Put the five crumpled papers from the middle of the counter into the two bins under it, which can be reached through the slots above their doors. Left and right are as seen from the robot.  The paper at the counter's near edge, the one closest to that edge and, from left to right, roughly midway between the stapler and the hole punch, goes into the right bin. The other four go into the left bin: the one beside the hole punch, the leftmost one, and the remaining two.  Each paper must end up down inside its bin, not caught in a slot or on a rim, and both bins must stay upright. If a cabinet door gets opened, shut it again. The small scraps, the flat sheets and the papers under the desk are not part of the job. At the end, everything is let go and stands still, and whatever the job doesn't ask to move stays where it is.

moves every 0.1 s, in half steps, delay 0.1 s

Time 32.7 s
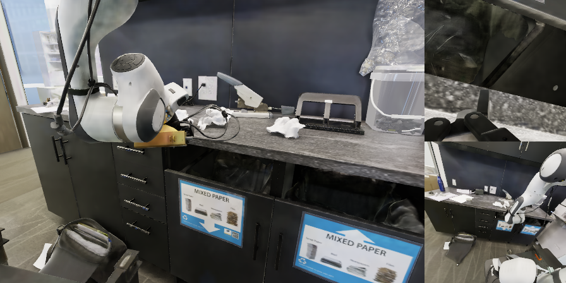C519 R472558421515570570401513508072e450433323

R503412556494460477500
R515440572497464479500
R522458582500466480500
R519466586502468481500
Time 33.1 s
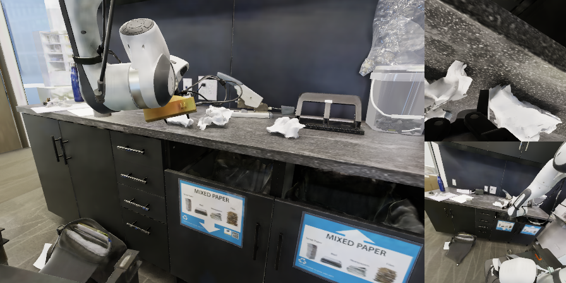C519 R472542430510569572403523491072e452425316

R516474583501470484500
R512482578502472486500
R505494550500482491500
R502506523498490495500
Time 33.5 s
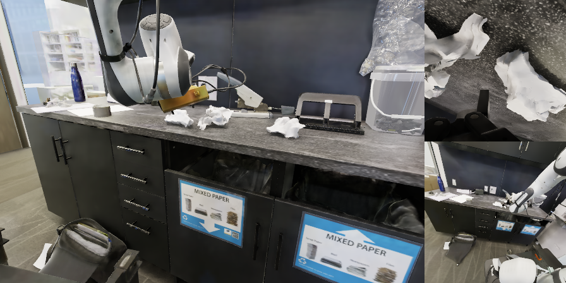C519 R475536441505566575407530480072e458428317

R494512507497492497500
R487510501497492497500
R489506501497494497500
R494502501497494497500
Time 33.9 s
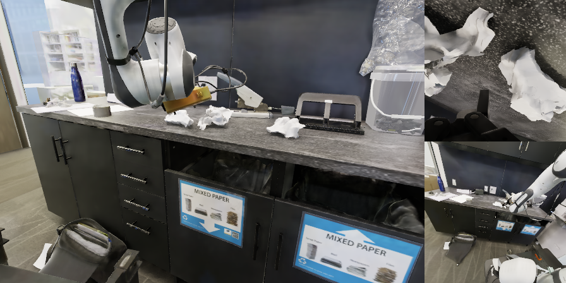C519 R476537443505566575407530479072e460429318

R494500501497494497500
R494500501497494497500
R496502500497494497500
hold
